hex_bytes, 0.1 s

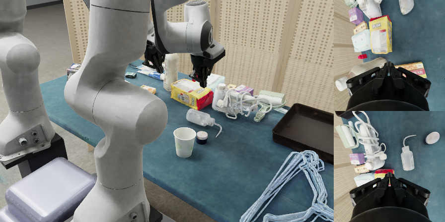R 148 506 1055, 16 97 20, -71 26 -66, 1. L -28 506 1192, 31 93 20, -68 37 -63, 1. Camera 653, 0 52 86, 100 -1 0

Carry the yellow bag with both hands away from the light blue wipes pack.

7FB7F980A800800800FFF8077F780C800800800FEF
